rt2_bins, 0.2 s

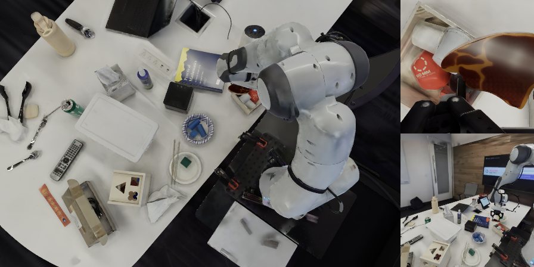R 367 -285 137, -9 13 -99, 95 30 -4, 64. Camera 258 185 1269, 10 -16 -98, -81 -58 1

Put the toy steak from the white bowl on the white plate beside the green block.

0 127 145 128 129 129 137 125
